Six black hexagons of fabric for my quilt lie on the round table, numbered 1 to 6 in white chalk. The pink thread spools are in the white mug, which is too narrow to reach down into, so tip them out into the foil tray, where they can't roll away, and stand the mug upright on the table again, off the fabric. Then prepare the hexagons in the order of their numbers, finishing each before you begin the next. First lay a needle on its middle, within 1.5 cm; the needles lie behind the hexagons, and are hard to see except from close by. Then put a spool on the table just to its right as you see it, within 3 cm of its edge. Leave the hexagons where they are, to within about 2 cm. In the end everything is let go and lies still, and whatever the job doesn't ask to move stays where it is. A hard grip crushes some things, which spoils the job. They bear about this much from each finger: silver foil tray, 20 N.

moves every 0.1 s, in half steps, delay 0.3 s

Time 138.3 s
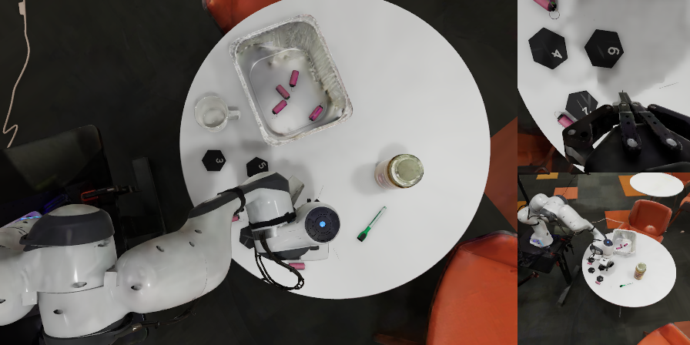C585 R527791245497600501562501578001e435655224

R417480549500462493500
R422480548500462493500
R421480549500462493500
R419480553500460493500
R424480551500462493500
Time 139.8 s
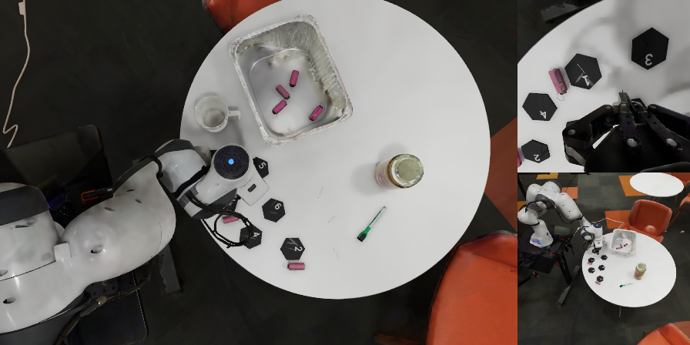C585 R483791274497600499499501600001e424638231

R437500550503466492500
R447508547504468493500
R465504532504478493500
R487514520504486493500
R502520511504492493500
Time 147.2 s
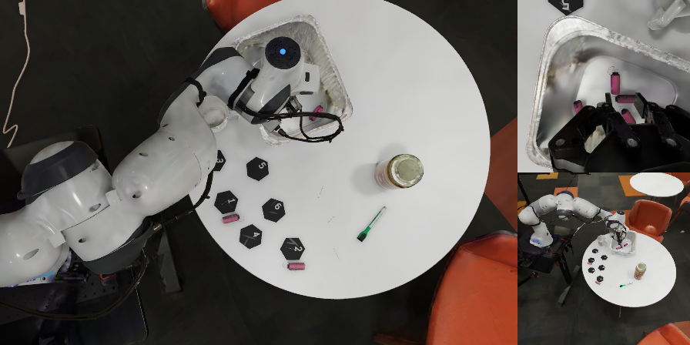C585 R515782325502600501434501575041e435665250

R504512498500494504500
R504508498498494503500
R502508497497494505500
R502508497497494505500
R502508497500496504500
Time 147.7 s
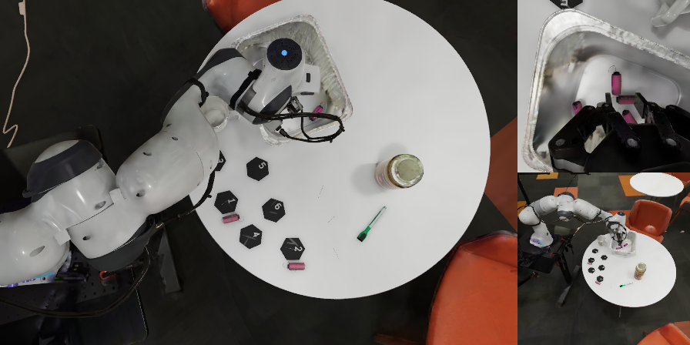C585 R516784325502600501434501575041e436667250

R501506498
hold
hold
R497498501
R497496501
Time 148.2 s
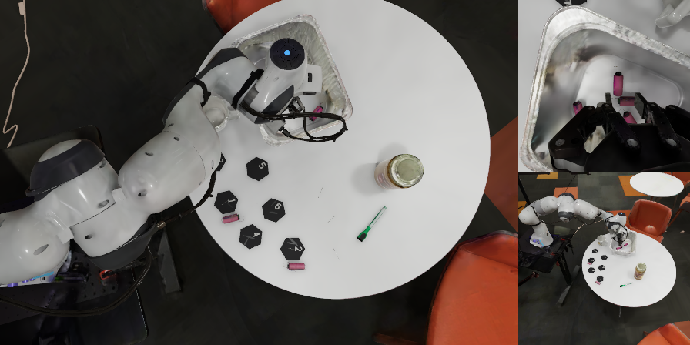C585 R517785324501600500432501573041e436668251

R497496501
hold
hold
hold
hold
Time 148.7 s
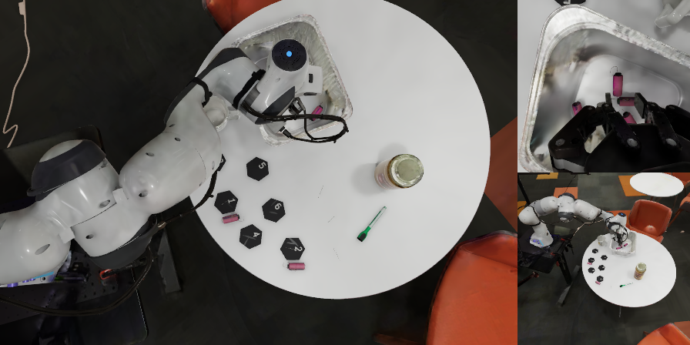C585 R517785324500600500432499573041e436669251

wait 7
R498516499
R497534501
R497552501
R500564500
R503564502
R510560506
R517552511
R521544511502500494500
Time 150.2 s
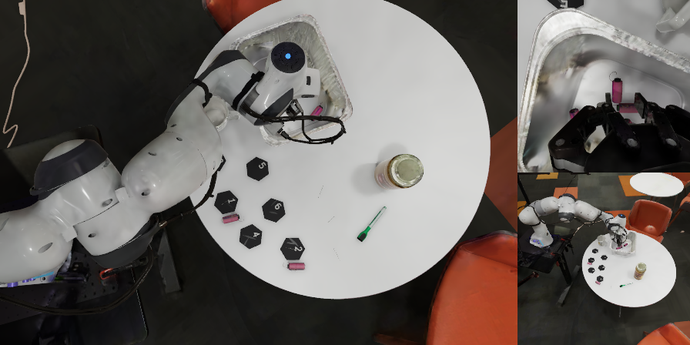C585 R515790323498600499432499573041e437671251

R523538512502500494500
R523536512502500494500
R521536511502500494500
R521538508502500494500
R521538508502500494500
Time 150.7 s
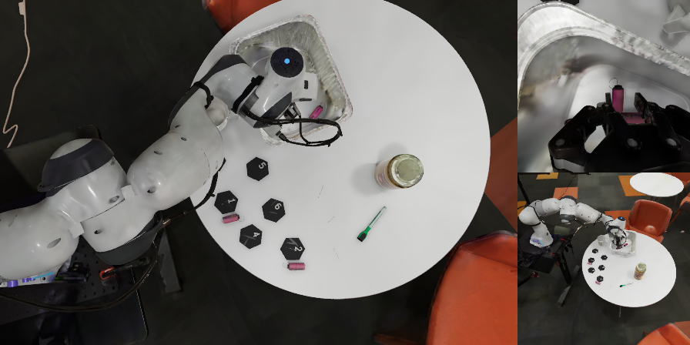C585 R514796323497600499432499573041e437674252

R521534508503498492500
R521528508503498492500
R521522508503498492500
R522520507503498492500
R522518507503498492500
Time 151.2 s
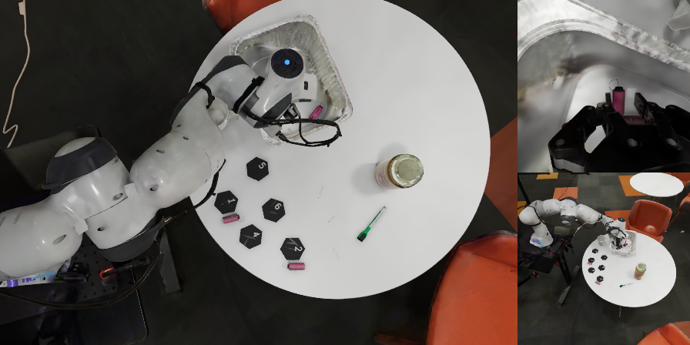C585 R514799324497600499432499574041e437677253

R520518506502498494500
R516518505
R511514505
R507508504
R503502502
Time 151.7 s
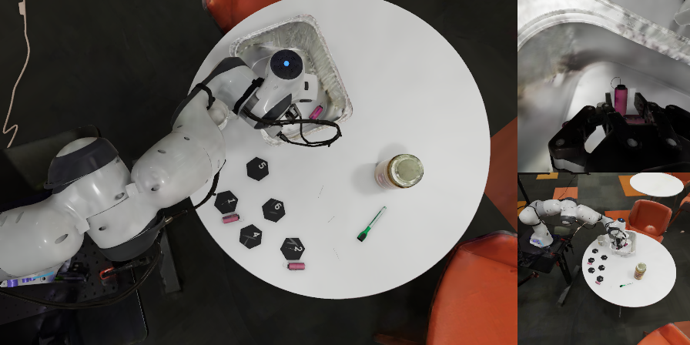C585 R515800324499600499432500573041e437678253

hold
R500496500
R498496499
R497498498
R495498497
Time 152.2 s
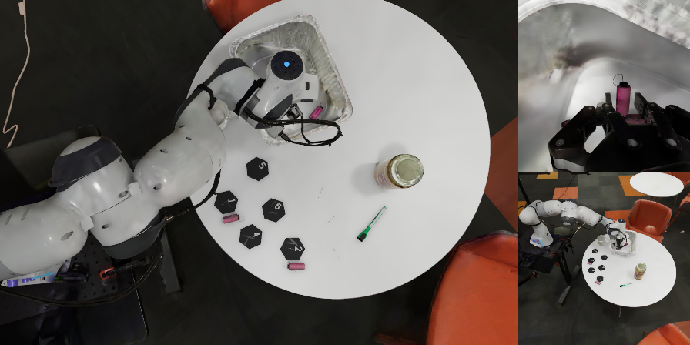C585 R517802325500600500432500573041e438681254

R495498497
R495498497
R495498497
R495498497
R495498497
R495498497
R495498497
R497498498
R497498498
R497498498
R497498498
R497496498500500500460
R499496497500502500460
R499496497500502500462
R499496497500502500472
R499498497500502500481
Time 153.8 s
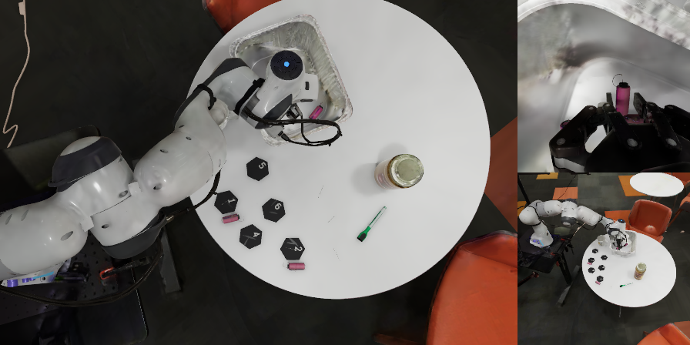C585 R516802325500600500431500573034e438681254

R499498497500502500481
R499500497500502500481
R500500500
hold
hold
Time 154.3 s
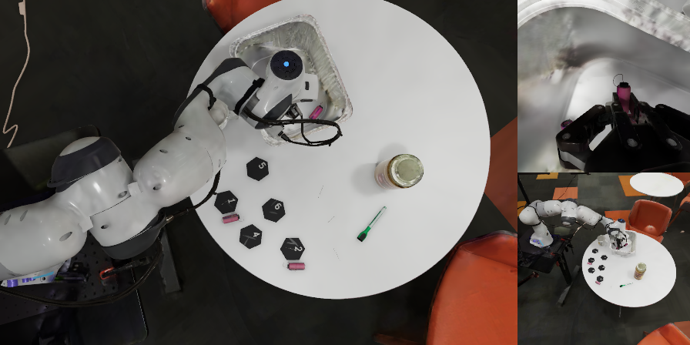C585 R516801324500600500431500573019e438680254

hold
hold
hold
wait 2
R501482503
R501462503
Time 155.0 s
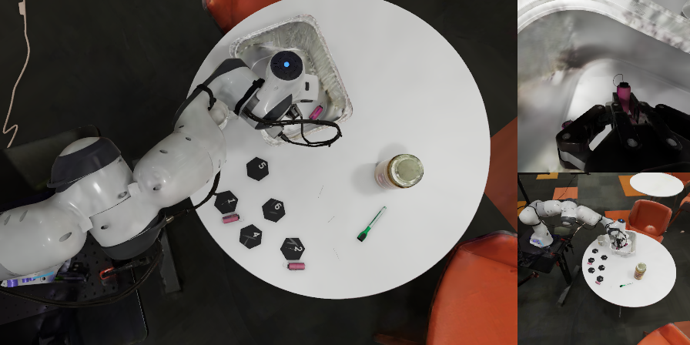C585 R516801324500600500432500573019e437679254

R497422501
R490390496
R479362484501504503490
R470344473500508504490
R452346453500514504490
R437354439498520503490
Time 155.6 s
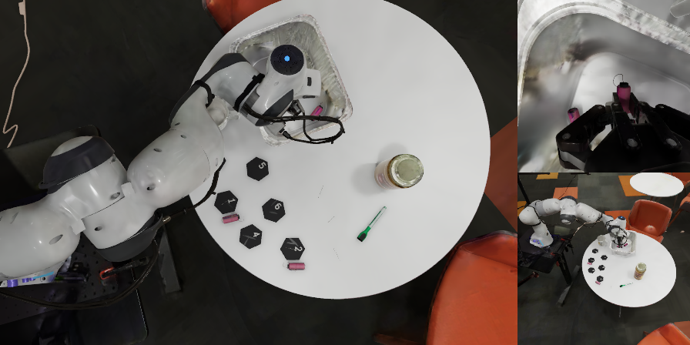C585 R518792325502600500432501574019e436673252

R422394424498524503490
R413430416497528505490
R412458415500528504490
R432478443502520501490
R436488447503522499490
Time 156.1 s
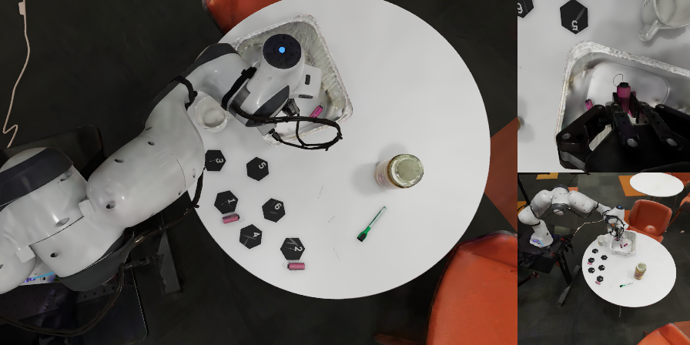C585 R512766318501600500442501581019e431652245

R437494450504524498490
R433496445506528499490
R449492458505520496490
R451498454505520496490
R449504453505522496490
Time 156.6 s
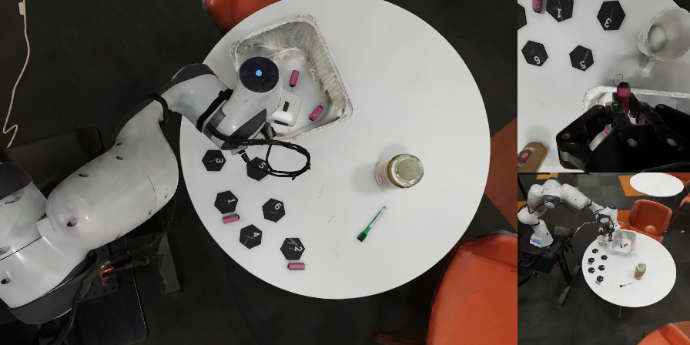C585 R499765303498600498458501591019e423638237

R442512449505526496490
R456508460505520496490
R460516463503518495490
R462522464503520495490
R459532460503522495490
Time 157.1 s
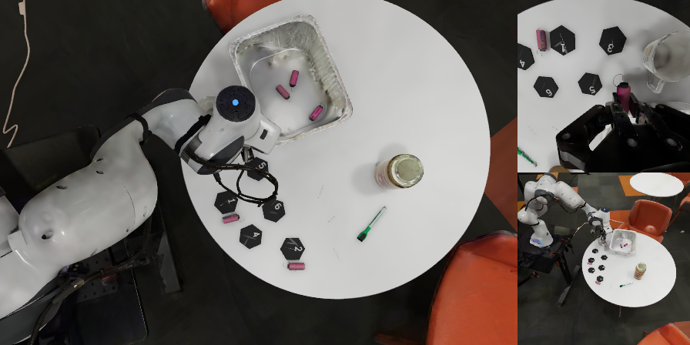C585 R489768292498600499472501596019e418632233

R469524471503516495490
R471530472503514495490
R473534471504514493490
R469544466503516492490
R477534476502512494490
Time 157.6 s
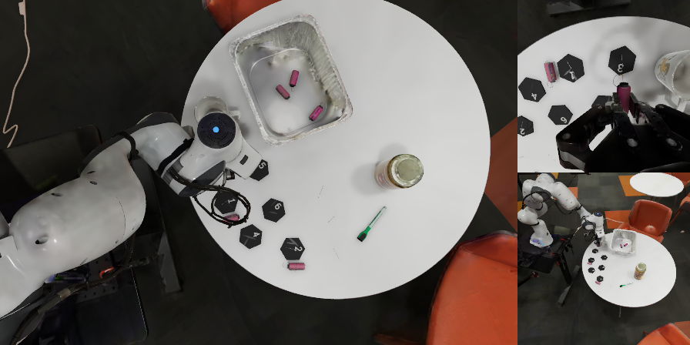C585 R480775283497600499487501599019e415629232

R481544485502510494490
R489552495503508495490
R491562499503506495490
R496560507503504495490
R504560517
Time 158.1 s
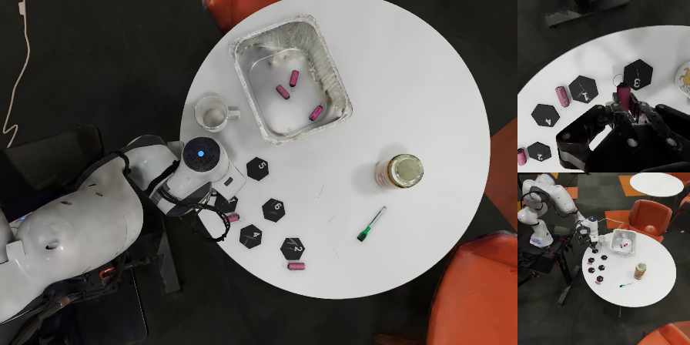C585 R473783273498600499499501600019e415629231

R510556525505496496490
R515550529504494498490
R519544529504494498490
R524540529503494495490
R527536532503494495490
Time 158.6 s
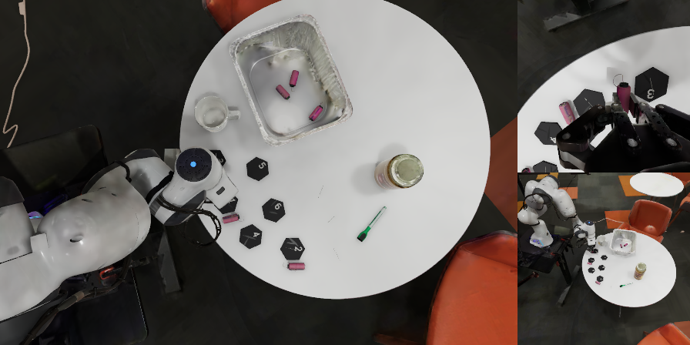C585 R469793270498600499504501600019e419633233

R526534531503492495490
R526534531504492498490
R526534531504492498490
R526530531505492496490
R525526528503492495490
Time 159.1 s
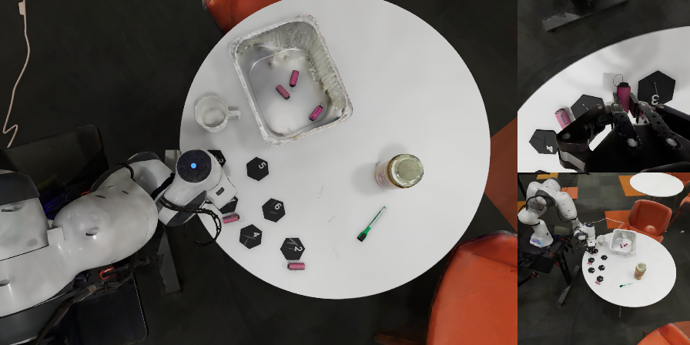C585 R468797270498600499504501600019e422636234

R524520529503494495490
R524516529502494497490
R523514531502494497490
R522514528502492497490
R517514525504494498490
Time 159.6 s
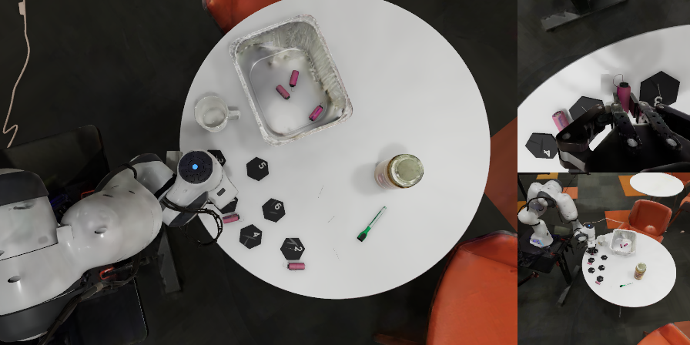C585 R469799270498600499504501600019e424638235

R513512518
R506508509
R502502504
hold
R497494501
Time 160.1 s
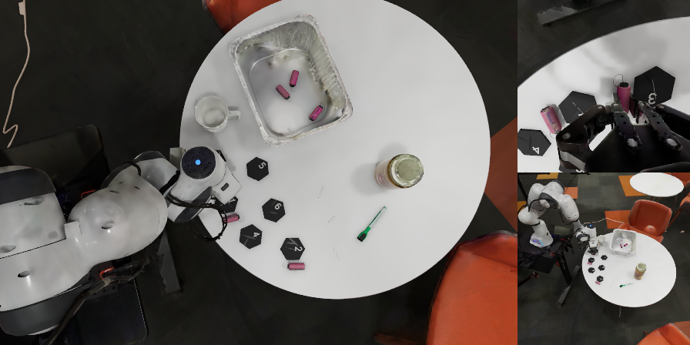C585 R472801273500600500502500600019e425640236

R497494501
R498494499
R498494496
R498496496
R498496496
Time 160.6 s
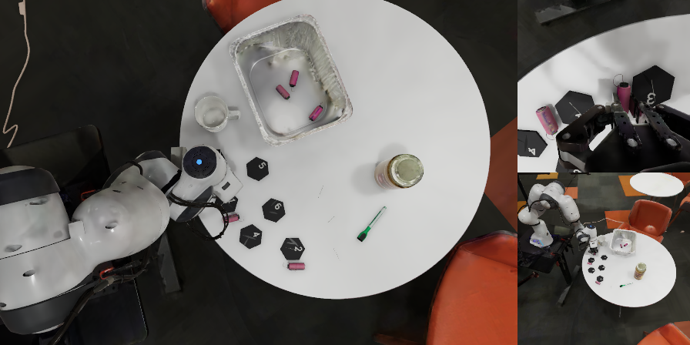C585 R472802274500600501501500600019e426641236

R497496498
R497496498
R497496498
R497496498
R495496497
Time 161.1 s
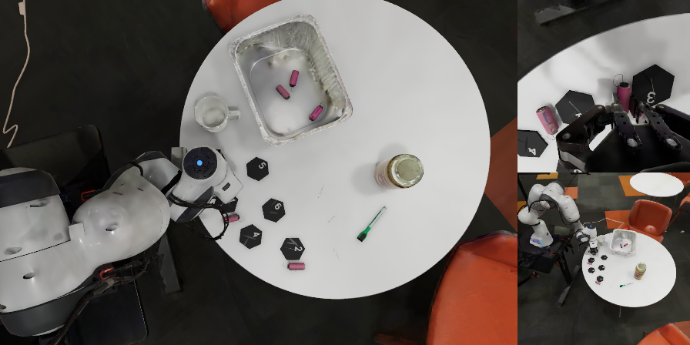C585 R472802274500600501502499600019e426641236

R495496497
R498496496
R499496497
hold
hold
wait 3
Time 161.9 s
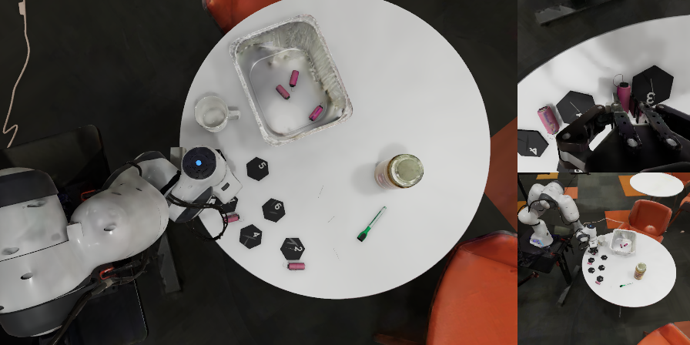C585 R472801273500600501502499600019e425641235

R500502500500500500514
R500502500500500500513
R500502500500500500513
R500502500500500500506
hold
hold
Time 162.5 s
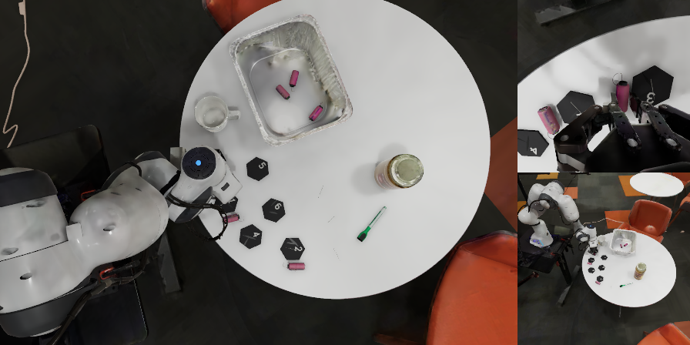C585 R472801273500600501502499600029e425640235

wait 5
R500482500
R501462498
R521430492500494500500
R540402483497490501500
R562416470497484501500
R578440464497480501500
R586470465498478503500
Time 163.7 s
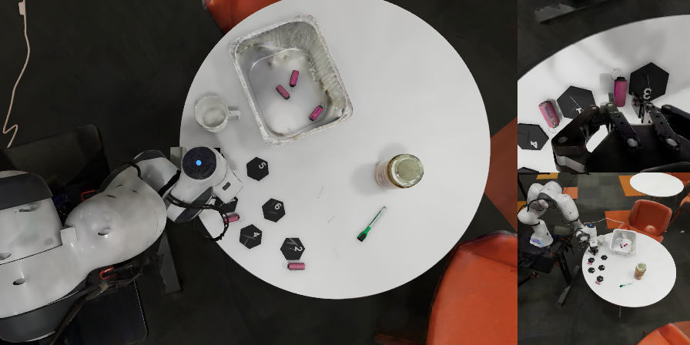C585 R473797274500600502500498600032e424639234

R570492480500484504500
R573504485501482506500
R579512491501482506500
R592516490502480504500
R580518494504484505500
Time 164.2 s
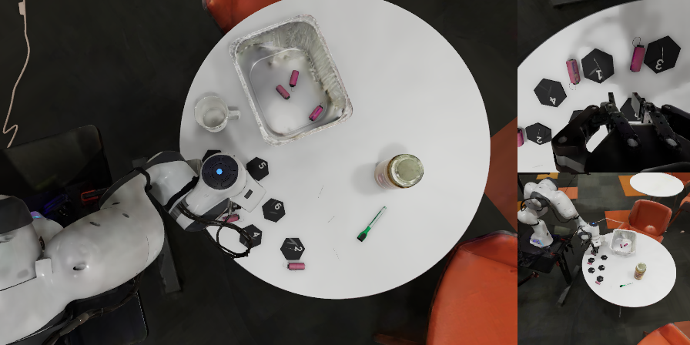C585 R488786265502600499486501599032e421635226

R584518492504484505500
R587518489504482505500
R596516488504480505500
R581516492504484505500
R584518492504484505500
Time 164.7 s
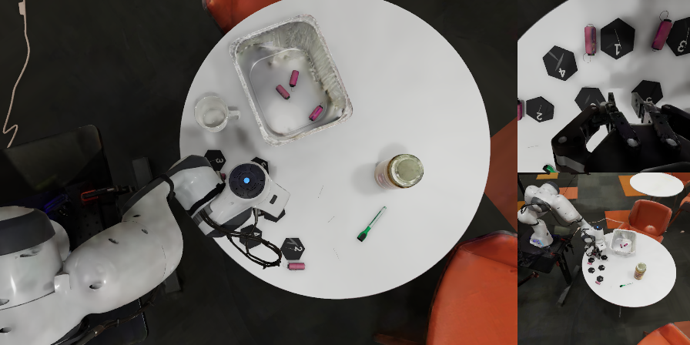C585 R501786260502600499473502596032e426640222

R588518492504482505500
R597518489504480505500
R583518493504484505500
R585520493506484506500
R589520490506482506500
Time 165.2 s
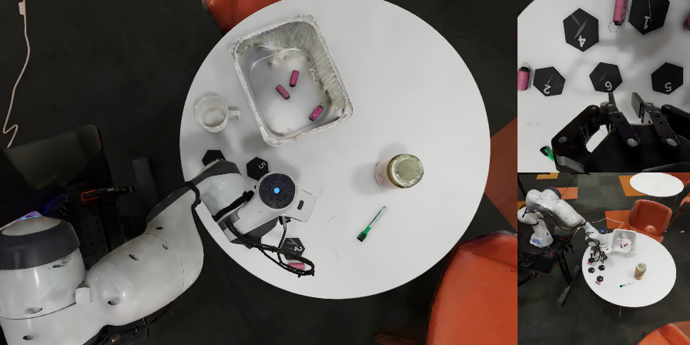C585 R516786255502600498460503592032e430647219

R598520487506480506500
R584520492506484506500
R585522490507484504500
R589522490507482504500
R597522486505482503500
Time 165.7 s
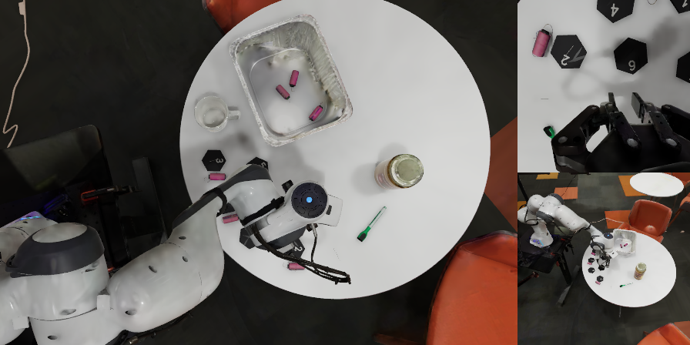C585 R529786251501600497449503586032e435656217

R582522491505486503500
R575530493505488503500
R568536498504488505500
R563536502504490505500
R556536505504492505500
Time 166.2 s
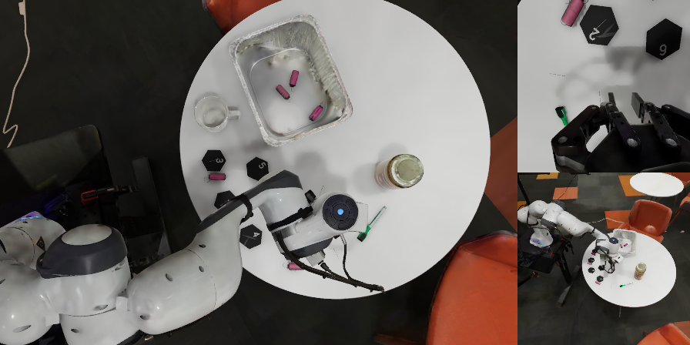C585 R544786245502600498438503579032e439668217

R548534507505494503500
R536530506505496503500
R525532509
R515534510
R510536511
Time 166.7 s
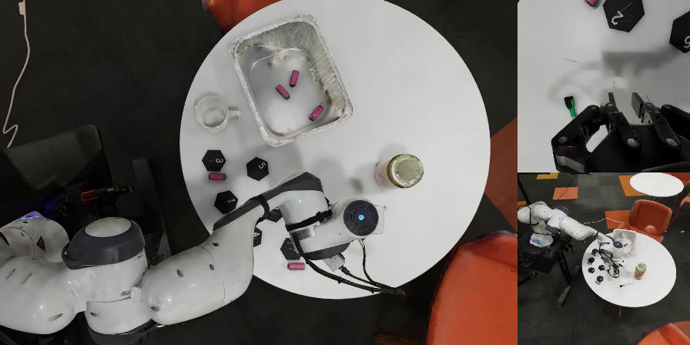C585 R552789244501600498433502574032e442678220

R507536512
R505536510
R505530510
R504526509
R502520511
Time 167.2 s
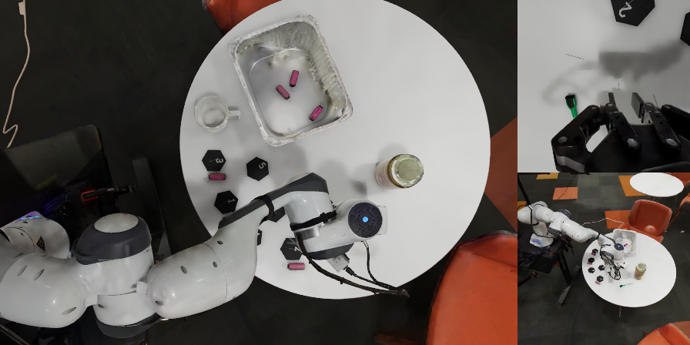C585 R554792243501600499432502573032e443684221

R501516510
R501516510
R499516509
R502514508
R504508505
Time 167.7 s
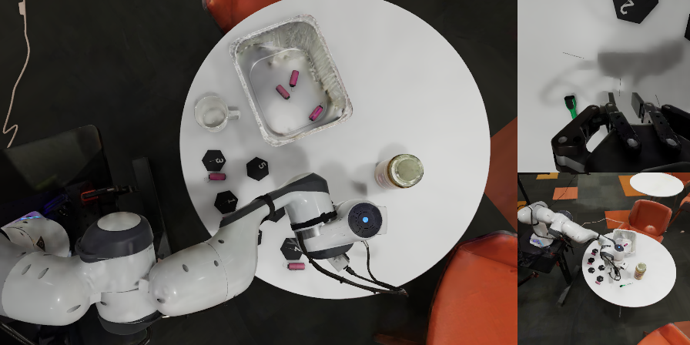C585 R554794244500600499432501573032e443687222

R504502500
R504498498
R502496497
R501496498
hold
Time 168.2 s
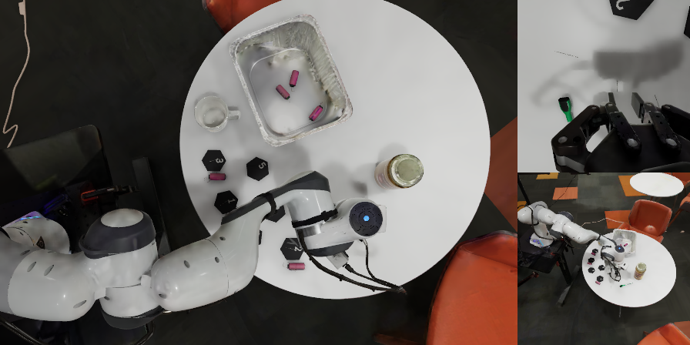C585 R554796245499600500433499574032e443690223

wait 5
R499506497499498497500
R503510495
R504516493
R507520493500498493500
R511522490500498493500
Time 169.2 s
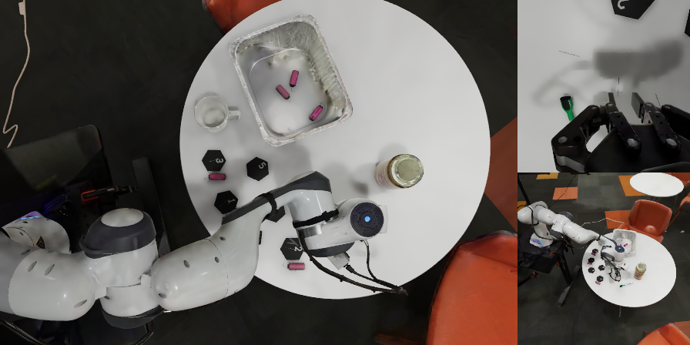C585 R555796245499600500433500574032e443690223

R515522488499498490500
R515524488499500490500
R514524490498500492500
R513524491500500493500
R513520491500500493500
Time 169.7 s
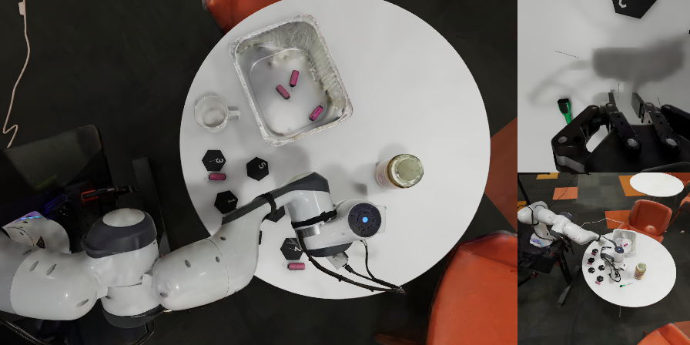C585 R554799245500600500432500574032e443691223

R515520491500500493500
R517520492498498492500
R517518492498498492500
R517516492498500492500
R517516492498500492500
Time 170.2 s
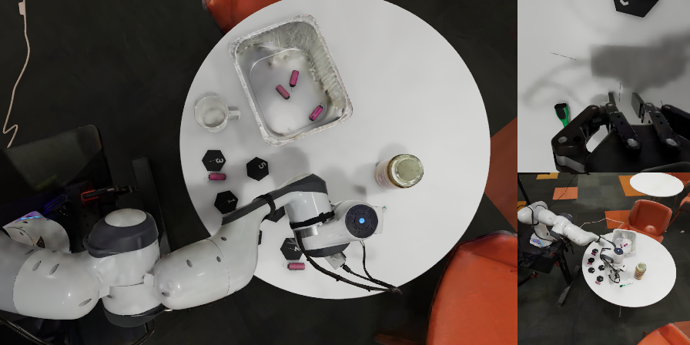C585 R554802244500600501432499574032e443693223

R519514493497500493500
R518514495497500493500
R516514494497498493500
R513518494497498493500
R510520495497498493500
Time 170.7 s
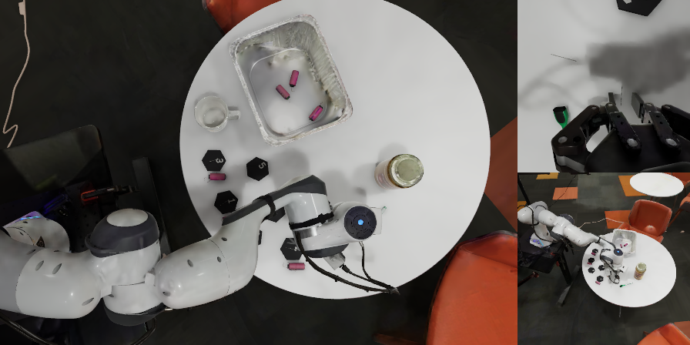C585 R554804244501600501432499574032e443695223

R510522495497500493500
R510526495
R510528495
R500500500500500500500
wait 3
R500502500
R500504500
R500504500500500500468
R500504500500500500468
R500506500500500500471
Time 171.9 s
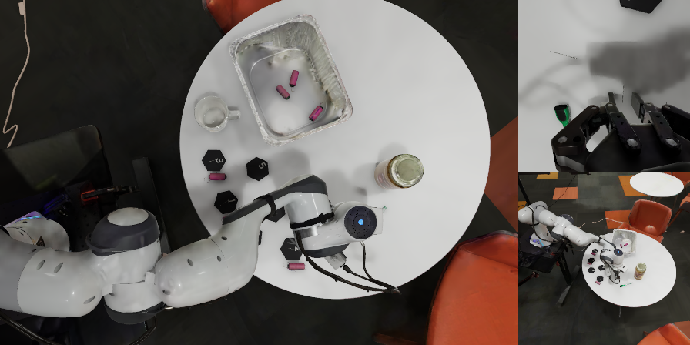C585 R555804244501600501432500573032e443696224

R498504499500500500481
R499504497500500500490
R499504497
R499504497
R499504497
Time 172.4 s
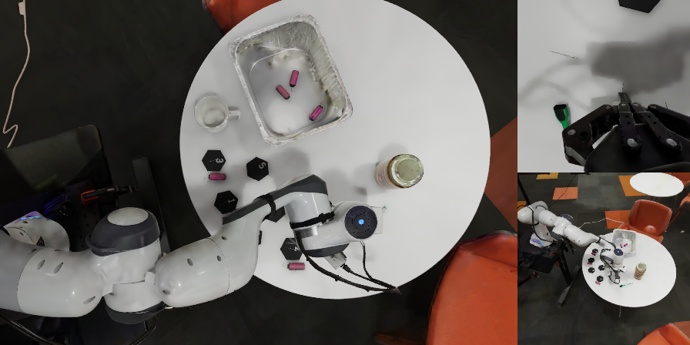C585 R555804245501600501432500573001e443695224

R499504497
R499504497
R499504497
R499504497
R499504497
R499504497
R499504497
R499504497
R499504497
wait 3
R501484498
R501466498
R484430495500496500500
R470396495500492500500
R440394493500486500500
R415408488498480499500
R390432482496476500500
R400454486496480500500
